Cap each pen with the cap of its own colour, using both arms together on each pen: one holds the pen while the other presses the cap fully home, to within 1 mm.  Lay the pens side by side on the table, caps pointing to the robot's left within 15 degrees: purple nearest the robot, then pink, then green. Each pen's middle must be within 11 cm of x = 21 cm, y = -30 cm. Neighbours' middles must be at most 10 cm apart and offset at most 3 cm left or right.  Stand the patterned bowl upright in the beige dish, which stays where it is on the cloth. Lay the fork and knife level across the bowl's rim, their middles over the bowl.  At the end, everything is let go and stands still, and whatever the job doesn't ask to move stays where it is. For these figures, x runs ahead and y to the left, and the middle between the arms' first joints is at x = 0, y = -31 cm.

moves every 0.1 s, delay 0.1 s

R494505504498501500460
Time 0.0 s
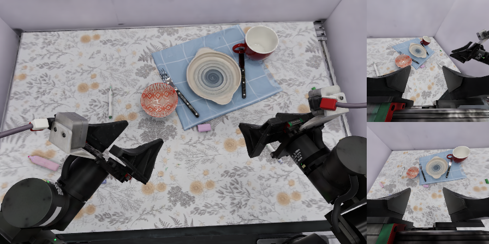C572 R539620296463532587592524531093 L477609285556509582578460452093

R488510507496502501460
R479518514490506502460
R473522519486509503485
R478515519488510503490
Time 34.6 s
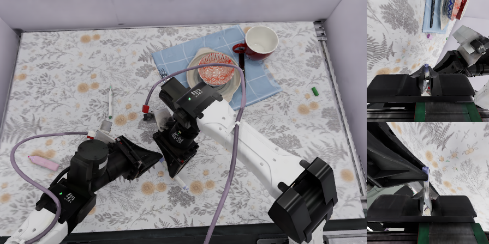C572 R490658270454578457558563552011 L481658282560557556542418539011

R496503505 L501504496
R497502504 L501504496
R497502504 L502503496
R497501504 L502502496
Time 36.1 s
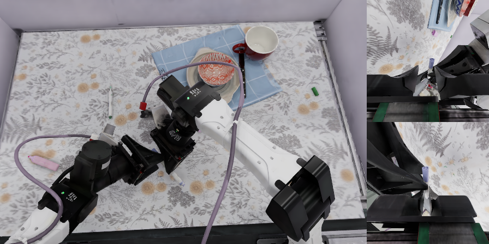C572 R488659273451578460555563555011 L481661278561562549545422544047

R510498488494500496490 L479474502507494501500
R508501486497497494490 L469469500504491506500
R507503485501494493490 L462467499501489512500
R506504487502493493490 L466473504501489512500
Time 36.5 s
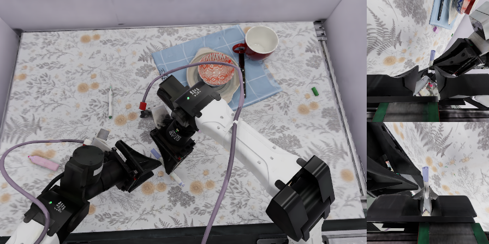C572 R487659272451577459554563555011 L477655272559565548546424546047

R504507485505490492490 L457478510500488514500
R504508486507489491490 L449488512498487517500
R503511487509487490490 L440488513497486519500
R505510490507490490490 L452486513501489516500
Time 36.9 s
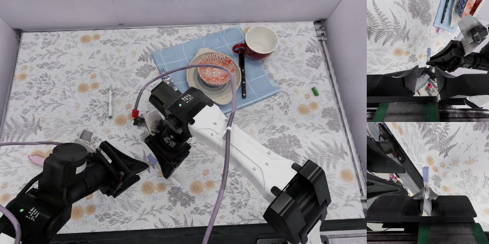C572 R485660269456581460550559564011 L467649272550574546550432554047

R505511490507489490490 L452488513501490516500
R507515491507489489490 L448492513500490518500
R506518490508488488490 L440489517499489519500
R507516490506490488490 L450490518501490517500
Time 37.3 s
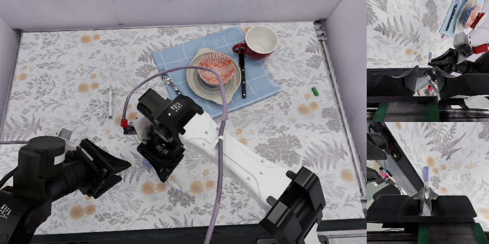C572 R484661267461584463545552572011 L459646271542580544553440560047

R507516491507489488490 L449493516500491518500
R507516492508489488490 L447495514499491519500
R507518492510487488490 L438492517498490521500
R508516492507490489490 L447492517500491518500
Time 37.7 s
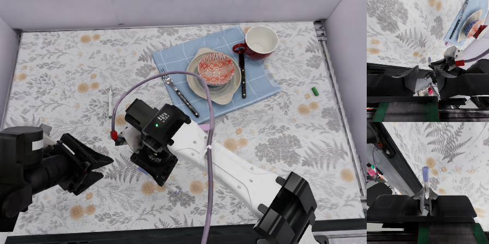C572 R482664264469589467538543581011 L446644274529587540555450567047

R508516493508489489490 L446494514499492519500
R508517495509489489490 L444496512498492520500
R506518495511488488490 L436495514497491522500
R506516495509490489490 L444495514499491519500
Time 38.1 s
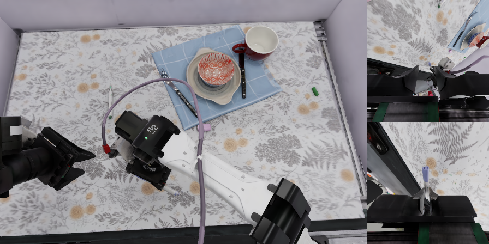C572 R481666262476593471532535588011 L435642276519592536556460573047

R505518495511487489490 L451503510499493519500
R505521496513485488490 L457510507499493518500
R505525496516482487490 L463509508501494516500
R503528494518480486490 L469506508502494514500
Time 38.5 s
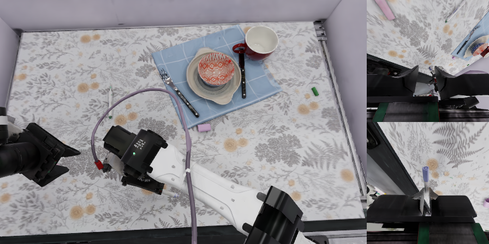C572 R480670259484596478521525594011 L428644277511594531557468576047

R504529497519479487490 L473503508503495512500
R508530502519480487490 L475502508503495510500
R512526506515485487490 L476501508503495510500
R515526508512490488490 L476501508503495510500
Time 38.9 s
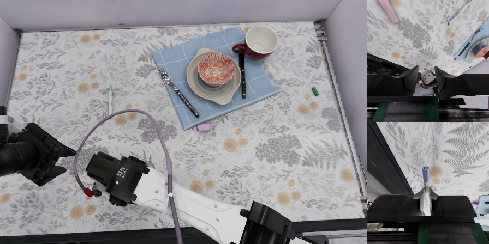C572 R477675256491599491503510599011 L427644277508595531558470576047

R515524508509493489490 L479501508503495509500
R516522506508494490490 L484500507503496507500
R515521504507494490490 L489500505503498505500
R514518502505496491490 L494500503502499503500
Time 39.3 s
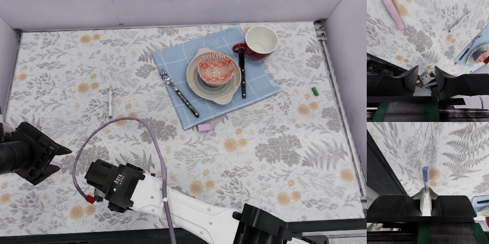C572 R477679257493600496498504600011 L422645278501594533557472578047

R514518502504497491490 L497500501
R514518502503498492490
R515520501503498491490 L501500498
R516518501503499491490 L502500498
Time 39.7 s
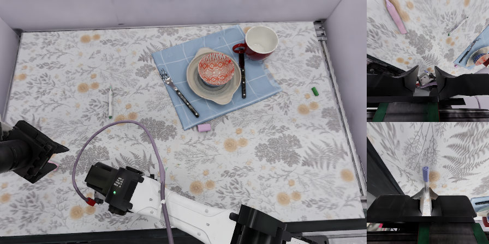C572 R477681258493600498496502600011 L421645279499594534557473577047

R515516501503499491490 L502500498
R515513500502499491490 L502500498
R515511500502499492490 L502500498
R516511500502499491490 L502500498
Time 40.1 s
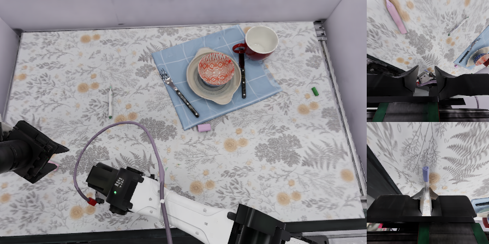C572 R477682258493600498496502600011 L421645279499594534557473578047

R515511500502499492490 L502499498
R514509500502499492490 L501499499
R511507499501499494490
R507503500501499496490
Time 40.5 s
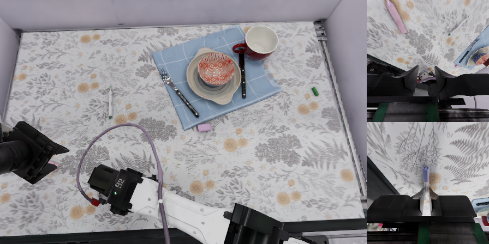C572 R479685258498600500496500600011 L421645278499594534557473577047

R505499499
R504499499
R502499499
hold
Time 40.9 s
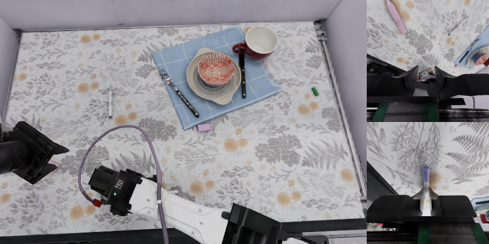C572 R480685258500600501495499600011 L421645278499594534557473577047

hold
hold
hold
R498500500500500501516
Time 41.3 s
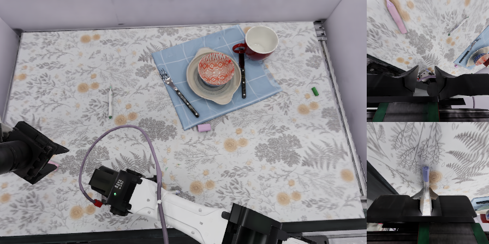C572 R481685258501600501495499600011 L421645278499594534557473578047

R498499500500500501516
R498499500500500501515
hold
hold
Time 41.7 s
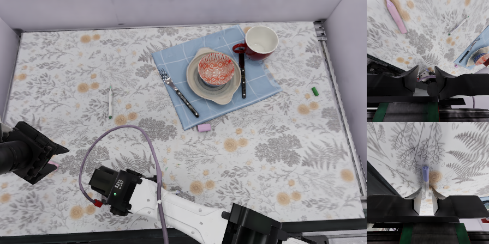C572 R481685258501600501495499600026 L421645278499594534557473578047

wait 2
R499494500 L499501501500502501500
R499489500 L498502501499505501500
R499480500 L495505501498512503500
R498471500 L492507502497519504500
R503463508 L491509502497525505500
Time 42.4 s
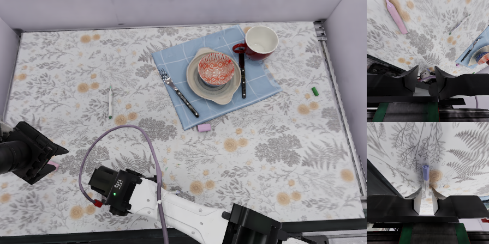C572 R481684258501600501495500600026 L420646278500595533561474575047

R510459515500499501500 L491507503498528506500
R521465525 L492504503499528506500
R528469535500498501500 L493502505500526506500
R530472539 L493501505500523505500
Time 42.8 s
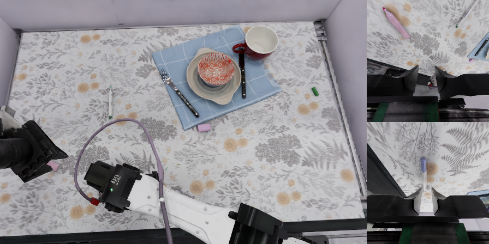C572 R483677263503600500493500600026 L418649277503596527579481558047

R530476540501498503500 L493501505500522504500
R530481538501497503500 L493501504500522504500
R529486535501496502500 L494501504500521504500
R530489536501496501500 L494501504500521504500
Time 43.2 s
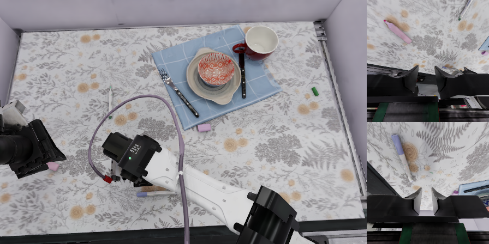C572 R491674275502600500493500600026 L415651277505597525590485541047

R530490537501496502500 L494502505499521504500
R529490536501496502500 L494501505499521504500
R530491537501497502500 L493502505499521504500
R530491538501497502500 L493502504499521504500
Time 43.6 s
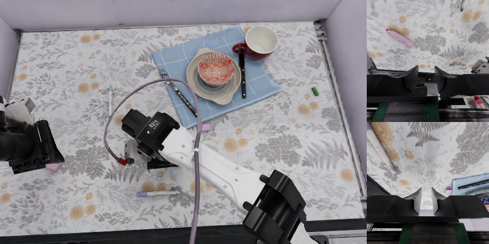C572 R499674287502600500491501600026 L414653278506597522596489524047

R527492536501496502500 L493502504499520504500
R527493538501496502500 L493502504499521504500
R526494539501496502500 L493502504499521504500
R526496538501496501500 L493502504499520504500
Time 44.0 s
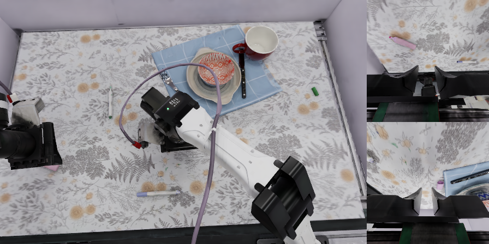C572 R506673297501600500489500599026 L412654278506598519599492508047

R526500534500497500500 L492502504499523505500
R524501529499497499500 L491504504499525505500
R516500519 L489504504498528506500
R510498511 L488505504498529507500
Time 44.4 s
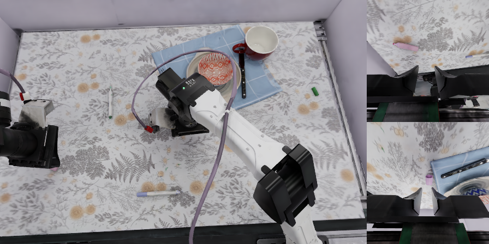C572 R513673308500600501487499599026 L410656278507599515599495485047

R506498504 L488506504497530507500
R505497502 L488506504497530508500
R503498502 L487506504497530508500
R503498502 L487507503497530508500
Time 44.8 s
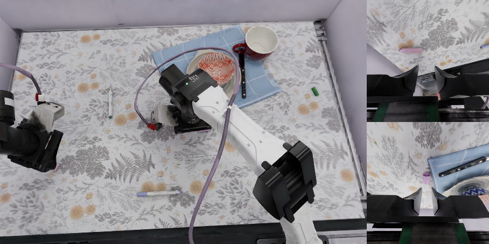C572 R513673309500600501486500599026 L407658278506599511592499460047

R503498502 L488507503497531508500
R502499502 L489508502496531508500
R503500501 L489511501496531508500
R502500501 L490513500495531508500
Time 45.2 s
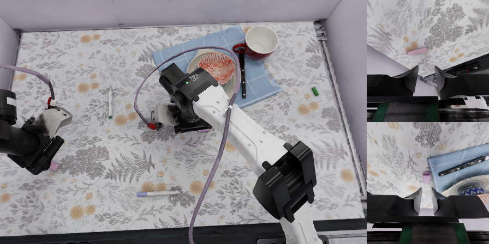C572 R514672309500600501486499599026 L403659279503600508578503437047

L491514500495532508500
L491514501495532508500
L491514503495532508500
L491514502495532508500
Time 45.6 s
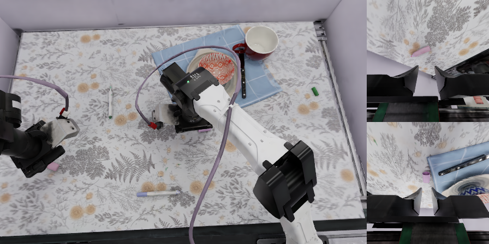C572 R514672309500600500486500599026 L400662279499600504558504418047

L491514503495532508500
L492514502496532508500
L492513502496532508500
L492512503496532508500
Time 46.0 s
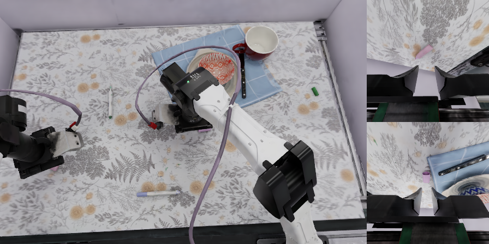C572 R514672309500600500486500599026 L398666279495600501533503406047

L492510504497532508500
L493509504497531508500
L495506503498524507500
L496505502499522507500
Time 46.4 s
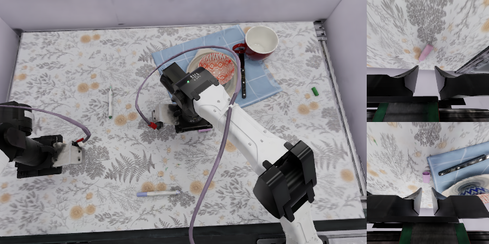C572 R514672309501600500486500599026 L396670279490600499507500400047

L497504503500522506500
L498504502499520506500
L499504502499518506500
L499504502499516506500
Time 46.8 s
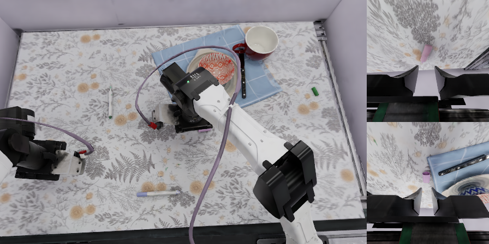C572 R514672309501600500486500599026 L395672280487599500490499401047

L500503501499512505500
L501501500500509504500
L501498501501506503500
L501498500500504502500
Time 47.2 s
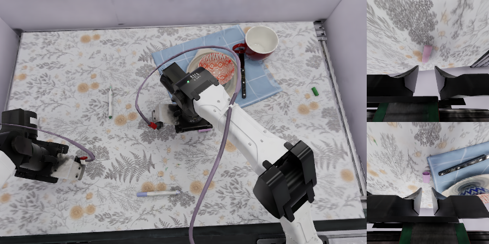C572 R514672309501600500486500599026 L394673280485599501482498402047

L501498499500503502500
L501499499500502502500
L501499499
L501499499
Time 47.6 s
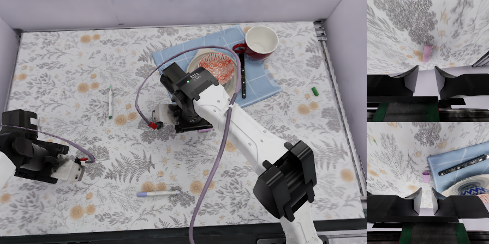C572 R514672309501600500486500599026 L395673280484599501480498402047

hold
hold
hold
hold
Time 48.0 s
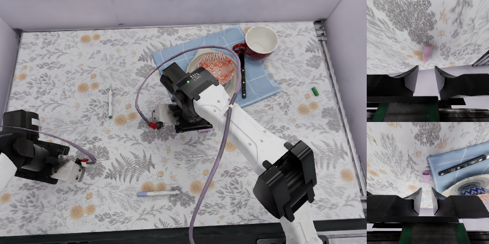C572 R514672309500600500486500599026 L395672280483599501479498402047

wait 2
R500506500500501500518 L499506500
R501511499500501500518 L498512501
R501518499500501500513 L497519502
R502523497 L496522503
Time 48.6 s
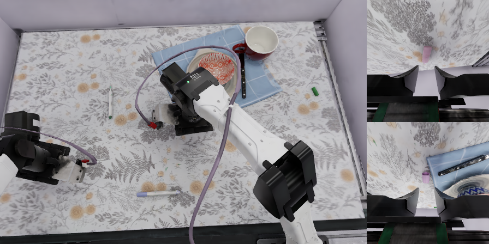C572 R514674309500600501486500599044 L395674279483599502479498402047

R502523497 L495523504
R501519499 L495522504
R500514500 L495517504
R500511501 L496514503
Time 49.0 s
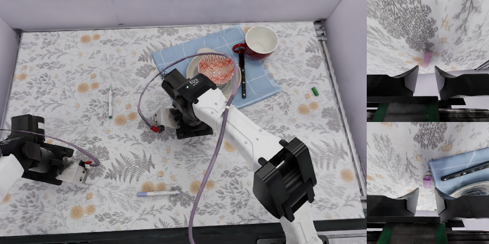C572 R515679309501600500486500599044 L395679280483599502478498402047

R500511500 L496514502
R501512499 L496515500
R502514497 L496516499
R502515497 L497515499
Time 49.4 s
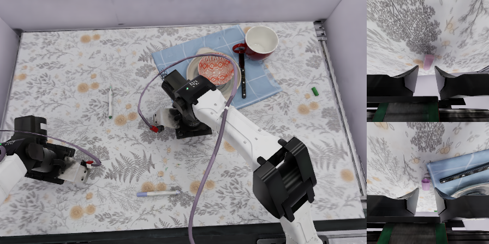C572 R514681309500600501486499599044 L395682281483599503478499402047

R502512497 L497512500
R502509498 L496509500
R502507498 L496507499
R502507497 L497506498
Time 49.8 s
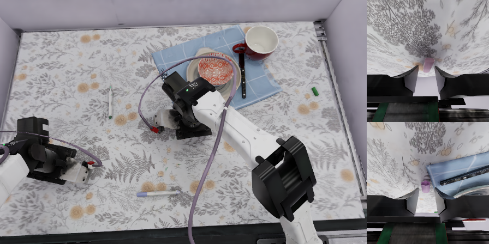C572 R514682309500600501486499599044 L395683281483599503478499402047

R503507496 L497506497
R502506496 L497507497
R501504498 L497506498
L498504498
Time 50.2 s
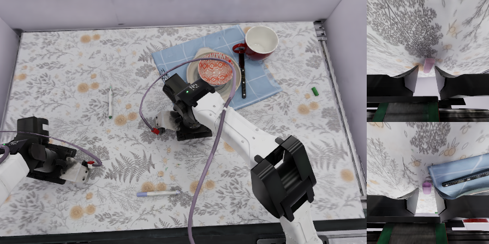C572 R515684308501600500487500599044 L394685281483599502479498402047

hold
hold
hold
R500500500500501500460 L500500500500500500460
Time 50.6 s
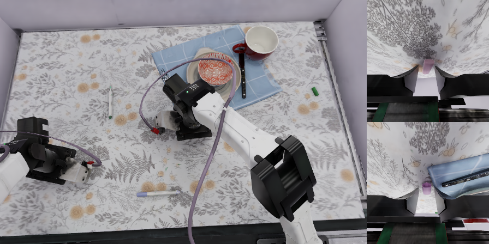C572 R515684308500600500487500599044 L394685281483599501479498402047

R500500500500501500460 L500500500500500500460
R500500500500501500468 L500500500500500500463
R500499500500500500479 L500500500500500500478
R500499500500500500479 L500500500500500500478
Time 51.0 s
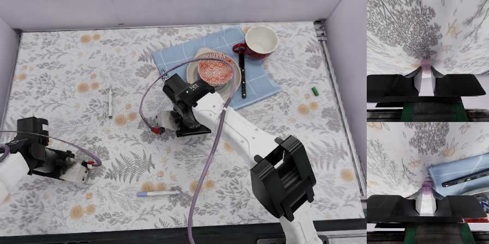C572 R515684308500600500488500599022 L394685281483599502479498402023

R500499500500500500479 L500500500500500500478
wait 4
R500494500 L500495500
R500489500 L500489500
R500482500502498502490 L501481500502501498490
R500475501505497504490 L501473501505501496490
R498470502511493509490 L508462502512502491490
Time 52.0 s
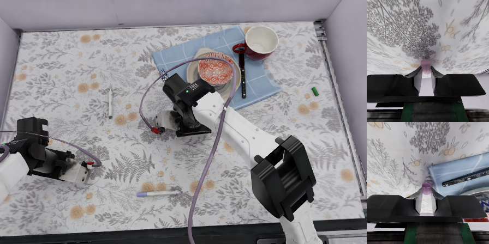C572 R515684308501600500488500599022 L394685280484599501479497402023

R497463502517489513490 L516453505519503487490
R493457506522486517490 L529454505523505483490
R486455513526484520490 L538461501522507481490
R481459517526483522490 L546473496519509479490
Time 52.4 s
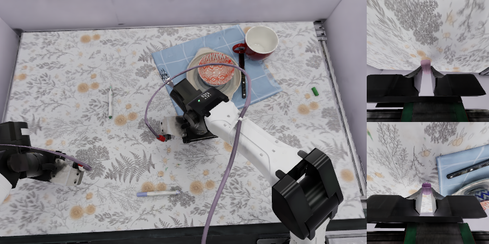C572 R517676305492599511480488597022 L397670281493597523477521405023

R480464516526482521490 L550480495518510477490
R479465516526482521490 L552482496518511477490
R479462516526482521490 L554481498519512476490
R477459518527482522490 L555479501520513476490
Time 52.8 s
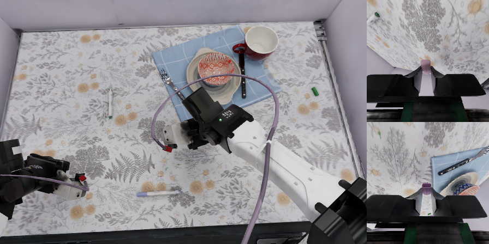C572 R515671305474593525470467590022 L408666277512592538476539411023

R477457518528482523490 L557478504521515476490
R476457517528482523490 L558477504521516476490
R476456515528482522490 L558476504520516475490
R474454516529482522490 L558474503519517475490
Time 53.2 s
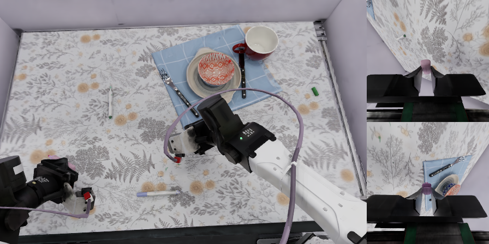C572 R512665307455581536466447578022 L422662276532580550474559423023

R474452515529482523490 L558473503519517475490
R475451513529482523490 L559472502518519475490
R475450512529482523490 L558472500518520475490
R475447510530482523490 L557470500517521475490
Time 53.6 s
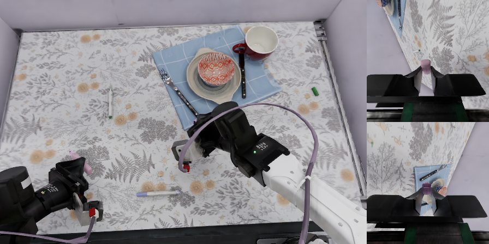C572 R508660308437565542467429562022 L435659276554564555475574437023

R474446508531481523490 L557469499517522476490
R475444506532481523490 L557467498517523477490
R476443504532482523490 L557465497517523477490
R477442500532482523490 L555464496517524478490
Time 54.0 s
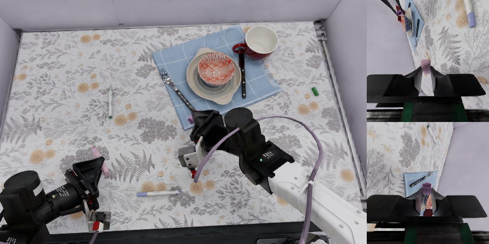C572 R503655309422546542474414544022 L449656276573546550479585452023

R478442497532482523490 L554462495517525479490
R479448491532482523490 L553462495516526480490
R481456486532482522490 L553463493516527481490
R485464484528485519490 L553463492516527481490
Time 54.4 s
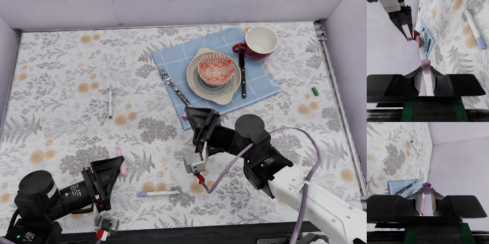C572 R498647307410522537486404523022 L463651276588529537483593466023

R489465484525487516490 L552462491517528482490
R493463488521491513490 L551459492518528483490
R496466492516494510490 L547459492519527484490
R498473494511496507490 L536460493517521487490
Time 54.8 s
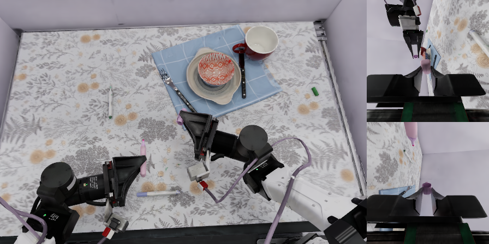C572 R495643304405507531496400508022 L477650275597517517488596475023

R499480496508497505490 L531456497518519488490
R500485496506498504490 L527456500517517489490
R500487497505499503490 L526463501514517490490
R501489498504499503490 L523471499511515492490
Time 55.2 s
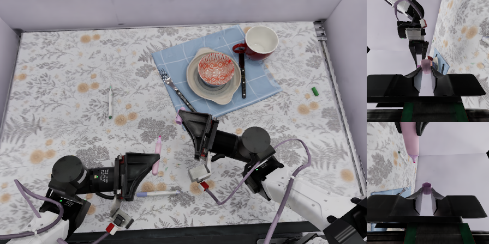C572 R495640304404503529498400504022 L484645277600508505492599487023

R501492499503500502490 L519474497510513493490
R501494499 L515475498509512494490
R501497500 L513478501508511495490
L511481503507510496490
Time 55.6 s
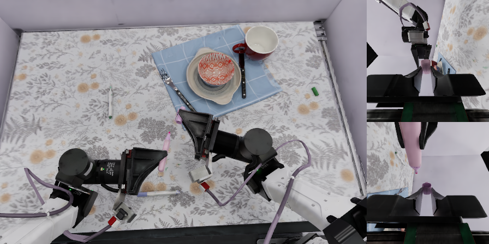C572 R495638303404500529500400501022 L488643278600505498495600492023

L510483504506509496490
L508484503506508496490
L506485501505507497490
L505485500504505497490
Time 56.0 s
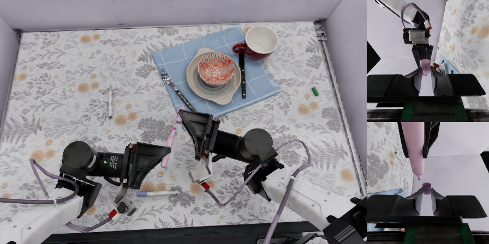C572 R495638303404500529500400501022 L489642280600503492496600495023

L504484499504504498490
L504485499504503498490
L503487500503503498490
L503487500503503498490
